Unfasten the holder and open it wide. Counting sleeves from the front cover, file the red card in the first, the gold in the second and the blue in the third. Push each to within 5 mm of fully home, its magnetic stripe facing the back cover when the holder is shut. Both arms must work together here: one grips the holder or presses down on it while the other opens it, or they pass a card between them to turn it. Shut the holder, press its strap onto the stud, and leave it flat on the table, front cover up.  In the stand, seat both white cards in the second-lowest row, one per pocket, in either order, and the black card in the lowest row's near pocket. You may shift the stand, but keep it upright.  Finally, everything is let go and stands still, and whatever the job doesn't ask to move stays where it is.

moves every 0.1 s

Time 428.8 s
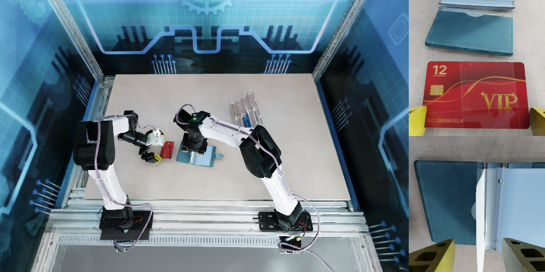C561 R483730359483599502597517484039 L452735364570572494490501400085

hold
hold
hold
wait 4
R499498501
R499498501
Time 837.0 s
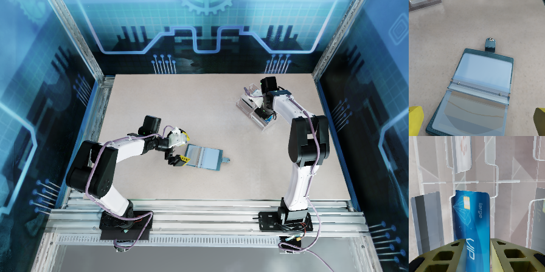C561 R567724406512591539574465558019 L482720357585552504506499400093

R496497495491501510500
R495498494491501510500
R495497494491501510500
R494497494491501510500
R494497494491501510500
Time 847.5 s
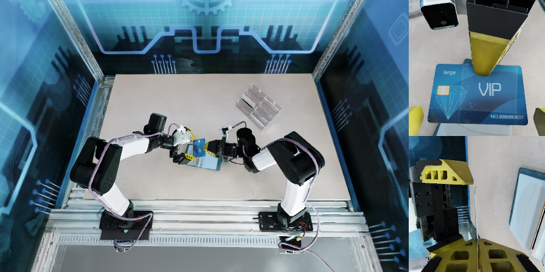C561 R495718357405524521525597501000 L488719358587550502503499400093

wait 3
L501502500
L502503500
L502505500
L502505500
L501504500
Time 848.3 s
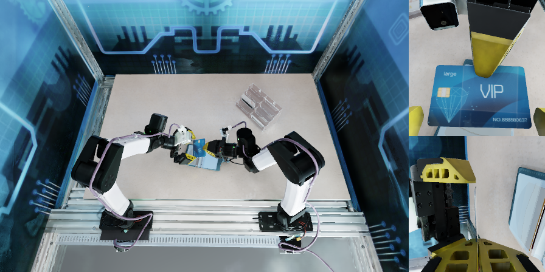C561 R495718357405525521525597500000 L488719359587550502503499400093

L501503499
L500502499
L499503499
L499503499
L499503499
L499503498
L499503498
L499503498
L499503498
L499503498
L499503498
L499503498
L499503498
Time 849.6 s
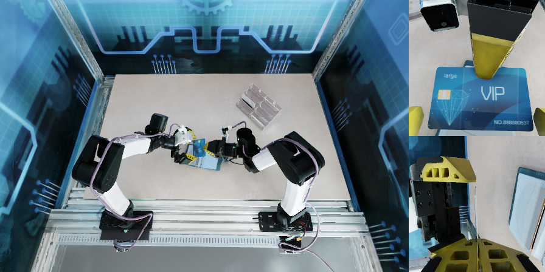C561 R495718357405525521525597500000 L489719359587550502503500400093

L499503499
L499502499
hold
hold
hold
hold
hold
hold
L500501500
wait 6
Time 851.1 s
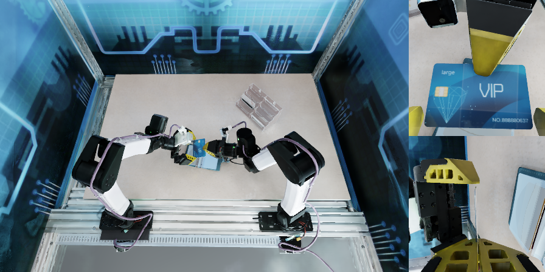C561 R495718357405525521525597500001 L489720358587550502503499400093

L500500500500500500483
L500500500500500500483
L500500500500500500490
L499500501500500500492
L499500501500500500492
L499500501500500500493
L499500501
L500500501
L500500500
L499500501
R499500500500499500522 L499499501
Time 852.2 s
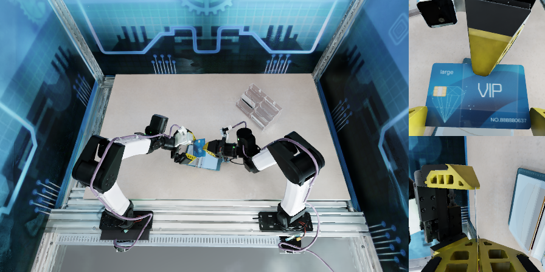C561 R495718357405525521525597500003 L489720358587550502503499400085

R499500500500499500522
R500500500500499500516
hold
hold
hold
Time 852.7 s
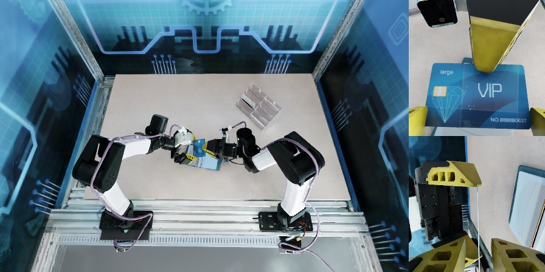C561 R495718357405525520525597500022 L489721358587550502503499400085

R512497503
R523494504
R532496499498501492500
R537499494496503484500
R533513482492502477500
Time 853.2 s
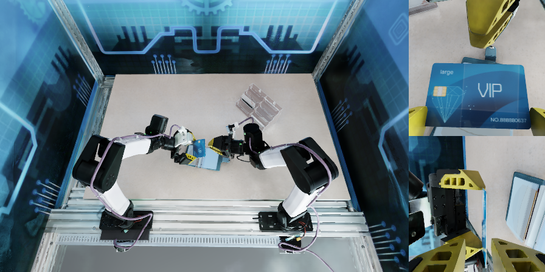C561 R502713357407530521531595501022 L489721358586550502503498400085

R530528476489502473500 L501498500
R524543476486505469500 L501498501
R519546477487506468500 L501498501
R511542479489506468500 L498504502502503506490
R506537480491505469500 L496510503502506511490
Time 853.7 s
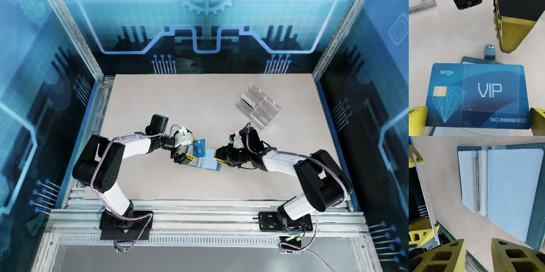C561 R507725347422561515560579488022 L489721359586552501502499400085

R506526490495505476500 L496511503502506511490
R509517498497506484500 L493520500501507515490
R510512503498506490500 L490528495499508519490
R508508503498505493500 L490529496499509521490
R505505503499504495500 L492527495500509520490
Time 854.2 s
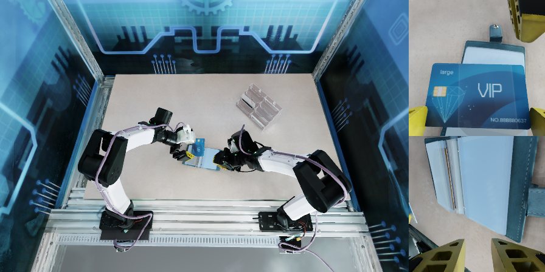C561 R508729345432572515571569485022 L487725362576565497493503400084

R503504503499503496500 L492525492499509518490
R502502503499503498500 L493520491498506513490
R501502502 L493519492498505512490
R501502500 L494517493498505511490
L495517495499506512490
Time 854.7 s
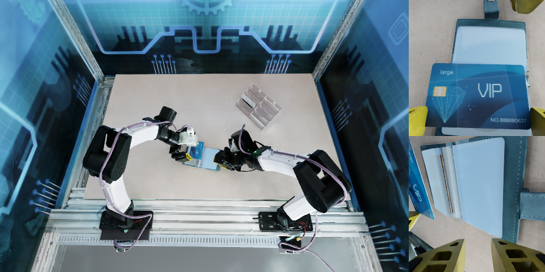C561 R509729346435574517572568482022 L485729362566575494487503401084

L495517496499506512490
L495516495499505511490
L496514494498504508490
L497511493498503506490
L498509493497502504490
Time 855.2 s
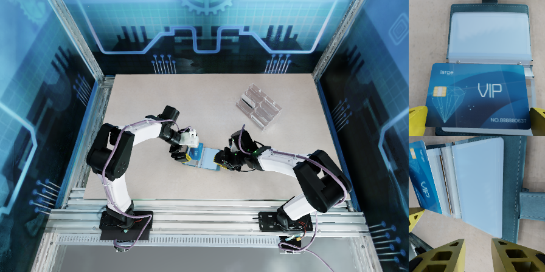C561 R509729346435574517572567482022 L484732362560580492483503402084

L499508494498502504490
L499507494498502503490
L499506495498501503490
L499504497
L500502499
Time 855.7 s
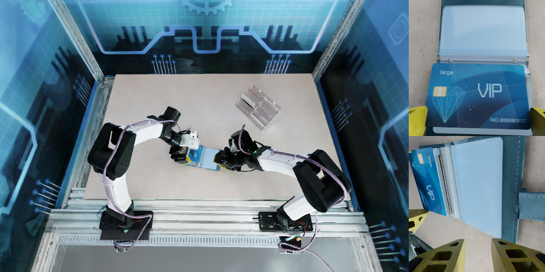C561 R509730345435574517572567482022 L484734360557581490481501402084

hold
hold
hold
hold
R494505500500500500478 L504501499
R490509501500500500478 L508502497500501499490
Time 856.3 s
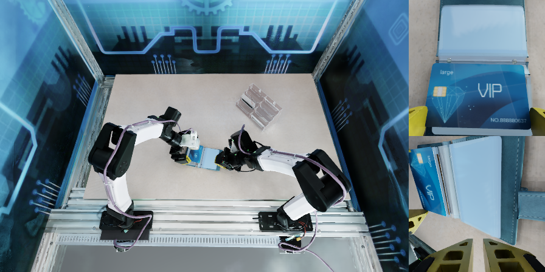C561 R508731345435575515572567481004 L484734360557582489480501402084

R487510502501501500492 L510503497
R489503506503502501500 L507503499
R492501509504502502500 L506503502
R494501510504502502500 L505504503
R495503509504502502500 L505504503
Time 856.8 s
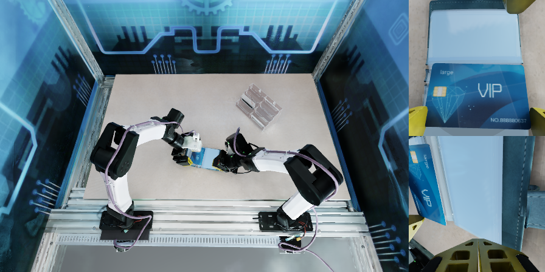C561 R506735344435575513573566481000 L486735358556582487478500402084

R497503508503502501500 L504503503
R497503507504502501500 L503502504
R498505505503501501500 L502501503
R499507504503501501500 L501501503
R500506503 L501501503
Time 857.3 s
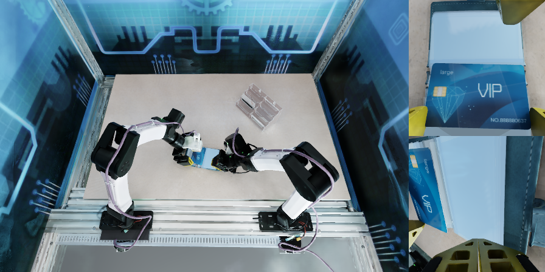C561 R504736346435574515572567481000 L487735359557582488478500402084

R501504502 L501502502
R502504501 L500502501
R503504500 L499503499
R503504500 L499503497
R503504500 L498503497
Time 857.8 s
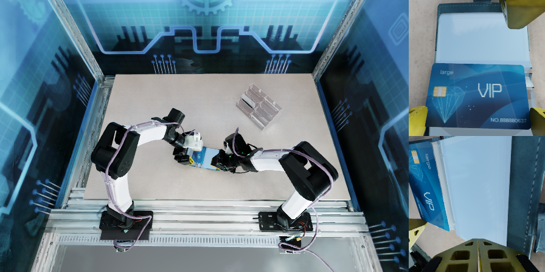C561 R504736346434573516571568482000 L487735359557581489480502402084

R503504500 L499502497
R503504499
R503504499
R503504499
R503504499
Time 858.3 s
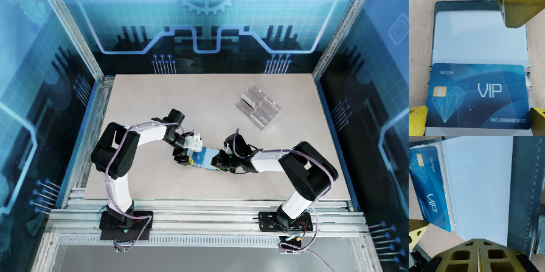C561 R504736346433572517570569483000 L487736359557581489480501402084

R503504499
R503503499
R503503499 L500501499
R503503498 L500502499500499500490
R503503499 L501503499
R502503498 L501502500
R502503498
R502503498
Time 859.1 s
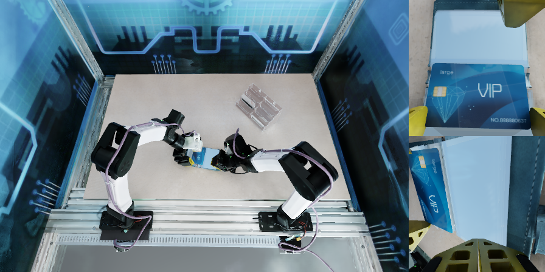C561 R504736346433573517571569483000 L487736359558581489481500402084

R502503498
R502503498
R502503499
R502503498
R502503498
R502503498
R502503498
R502503498
R502503498
R502503498 L499501500499500501490
R502503498
R502503498
R502503498
R502503498
R502503498
R502503498
R502503498
R502503498
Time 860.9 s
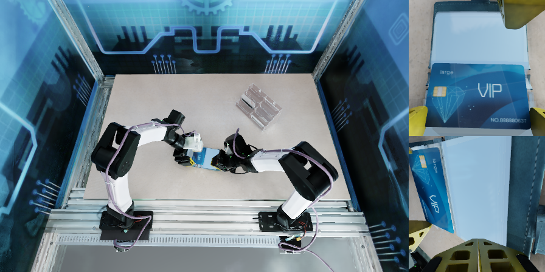C561 R504736346433573517571569483000 L488736359558581489481501402084

R502503498
R502503498
R502503498
R502503498 L499500501499499501490
R502503498
R502503498
R502503498
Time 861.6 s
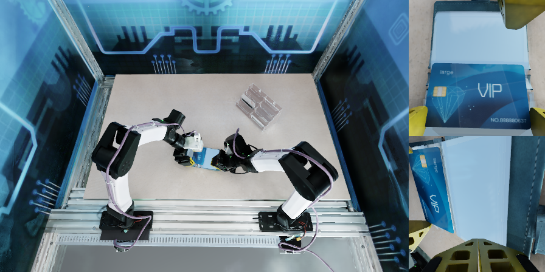C561 R504736346433573517571569483000 L488736359558581489481500402084

R502503498
R502503498
R502503498
R502502498
R502503498
R502503499
R502503498
R502503498
R502503498 L500497500
R502503498 L499495501
R502503498 L500495500
R502503498 L499496500
R502503498 L498496499
R502503498 L496496499
R502503498 L493497501
R502503498 L491497502
R502503498 L490497502
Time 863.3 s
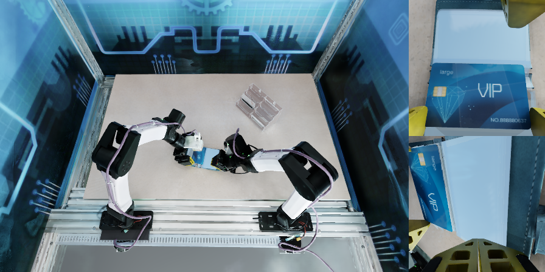C561 R504736346433573517571569483000 L487736359557582489482499402084

R502502498 L490500502
R502503498 L492502501
R502503498 L497500500501502498490
R502503498 L499500500501502497490
R502502498 L500500499501502497490
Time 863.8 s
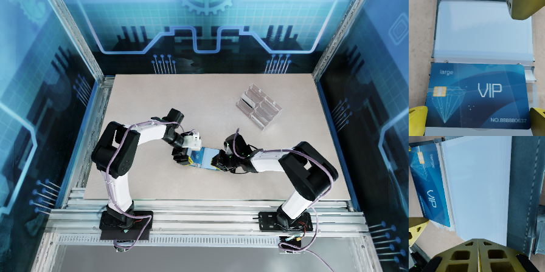C561 R504736346433573517571569483000 L486737360555582489483499401084

R502503498 L500500499501502497490
R502503498 L500500499501502497490
R502503498 L500500499501502497490
R502503498 L500500499501502497490
R502503498 L500500499501502497490
R502503498 L500500499500502498490
R502503498
R502502498
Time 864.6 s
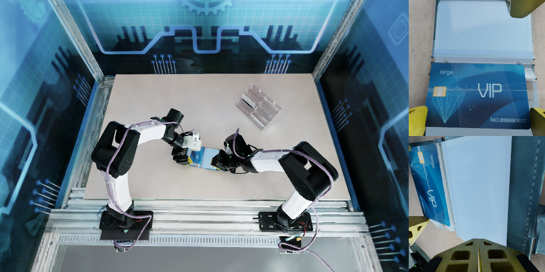C561 R504736346433573517571569483000 L485737360556582489481500402084

R502503498
R502503498
R502503498
R502503498
R502503498
R502502498
R502503498
R502503498
R502503498
R502503498
R502503498 L501499499
R502503498 L501498499
R502503498 L501498499
R502503498 L501498499
R502503498 L501498499
R502503498 L501498499
R502503498 L501498499
R502503498
R502503498
R502503498
R502503498
R502503498
R502503498
R502503498
R502503498
R502503498 L500499500500500501490
R502503498
R502503498 L499498500501500502490
R502503498 L499498501
R502503498 L499498501501500503490
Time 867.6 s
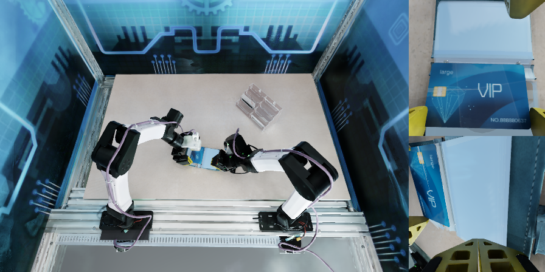C561 R504736346433573517571569483000 L485737360556582488481499402084

R502503498 L499499501501500503490
R502503498 L499499501502500503490
R502503498 L499500501502500503490
R502503498 L499500501502500502490
R502503498
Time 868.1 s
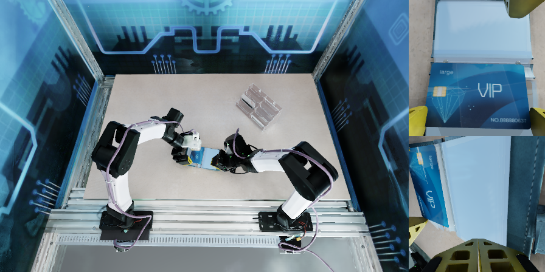C561 R504736346433573517571569483000 L485737360555582488481499402084

R502503498
R502503498
R502502498
R502503498
R502503498
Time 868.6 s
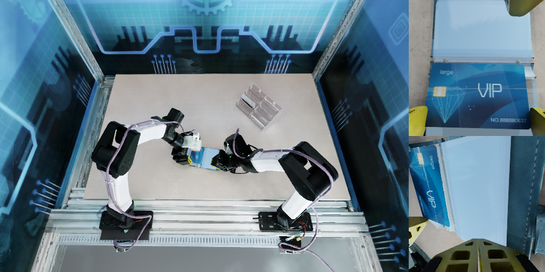C561 R504736346433573517571569483000 L485737360554583489481499402084

R502503498
R502503498
R502503498
R502503498 L501500502
R502503498 L501500502
R502503498 L501500502
R502502498 L501500502
R502503498
R502503498
R502503498
R502503498
R502503498
R502503498 L501499501
R502503498 L501498501
R502503498 L501498501
R502503498 L501499501
R502503498 L501499501
R502503498 L501498501
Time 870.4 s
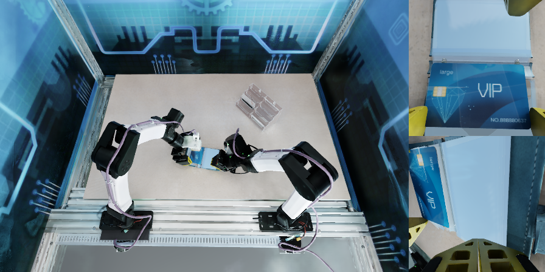C561 R504736346433573517571569483000 L485737360554583489481499402084

R502503498 L501498501
R502503498 L501499501
R502503498 L501499501
R502503498 L501499501
R502503498 L501499501
R502503498 L501499501
R502503498 L501499501
R502503498
R502503498
R502503498
R502503498
R502503498
R502503498
R502503498
R502502498
R502503498
R502503498
R502502498
R502503498 L501498501
R502503498 L501498501
R502503498 L501498501
R502503498 L502498501
R502503498 L502498501
R502503498 L501498501
R502502498
R502503498
R502503498
R502503498
R502503498
R502503498
R502503498
R502503498
R502503498 L500501499
R502503498 L500501498
R502503498 L500501498
R502503498 L500501498
R502503498 L500502497
R502503498 L500502497
R502503498 L499502497
R502502498 L499502497
R502503498 L499502498
R502503498 L499502498
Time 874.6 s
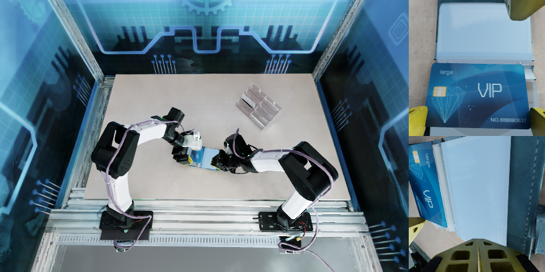C561 R504736346433573517571569483000 L486736360554583489481500402084

R502503498 L499503498
R502503498 L499503498
R502503498 L499503498
R502503498 L499502498
R502503498
R502503498
R502503498
R502503498
R502503498 L502501498500501500490
R502503498 L504500496
